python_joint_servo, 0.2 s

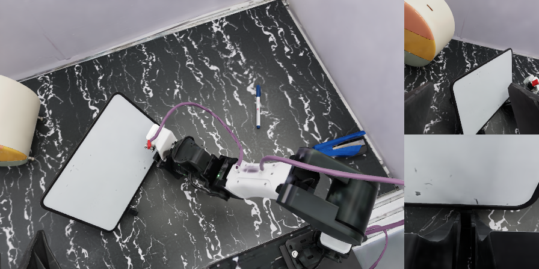R joints 42 110 48 32 0 1, 350 12 24, 64 58 -51, 68 -74 0, 13. L joints -21 13 35 -19 -18 -18, 205 270 302, 100 -4 7, -6 -94 33, 89. Camera 107 -20 797, 33 -11 -94, -35 -94 -1
right.servo_j([0.737, 1.919, 0.832, 0.553, -0.005, 0.010])
right.gripper.move(0.013)
left.servo_j([-0.371, 0.221, 0.604, -0.324, -0.318, -0.306])
left.gripper.move(0.089)

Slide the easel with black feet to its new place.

right.servo_j([0.638, 1.793, 0.660, 0.575, -0.089, -0.046])
right.gripper.move(0.000)
